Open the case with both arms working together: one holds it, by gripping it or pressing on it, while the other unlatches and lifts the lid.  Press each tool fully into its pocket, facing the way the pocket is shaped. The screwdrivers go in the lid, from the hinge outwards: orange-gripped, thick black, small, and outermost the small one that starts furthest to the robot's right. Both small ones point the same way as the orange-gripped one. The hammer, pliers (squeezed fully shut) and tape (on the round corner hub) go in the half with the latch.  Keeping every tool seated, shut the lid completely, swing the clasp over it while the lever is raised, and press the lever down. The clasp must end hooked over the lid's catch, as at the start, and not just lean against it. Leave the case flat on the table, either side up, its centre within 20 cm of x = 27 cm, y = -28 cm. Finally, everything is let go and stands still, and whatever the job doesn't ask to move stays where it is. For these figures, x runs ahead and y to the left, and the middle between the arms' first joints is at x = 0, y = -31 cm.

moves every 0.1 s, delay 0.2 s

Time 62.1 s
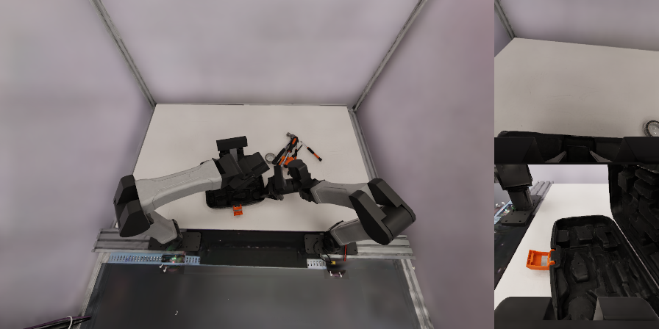C562 R512704322409540496497504600010 L484665340476553581597504526025

R521536482487505485500 L487507501497496499500
R521536482487505485500 L487508499497497500500
R521536482487505485500 L487508499497497500500
R521536482487505485500 L487507499497497500500
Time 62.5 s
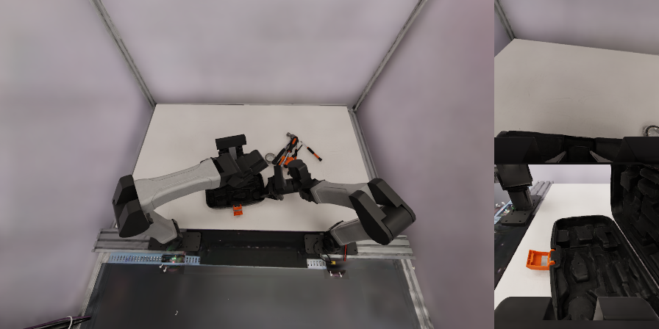C562 R512704322409540496497504600010 L484665342476552582596502527025

R521536483487505485500 L487507498496497501500
R521536483487505485500 L488507497496497502500
R521536482487505485500 L488507496496498503500
R521536483487505485500 L488507495496499504500
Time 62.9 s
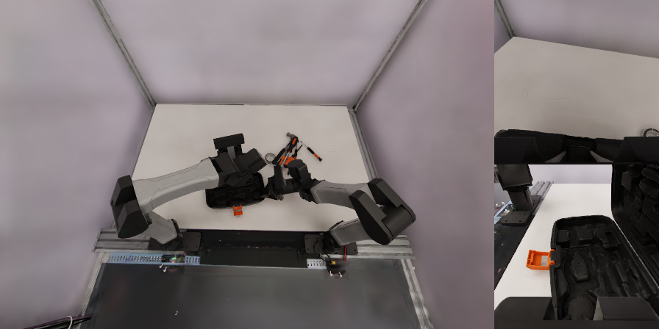C562 R512704322409540496497504600010 L484665343477552582596499528026

R521536483487505485500 L488507495496499504500
R521536482487505485500 L488507495496499504500
R521536482487505485500 L488507495496499505500
R521536483487505485500 L488507495496499505500
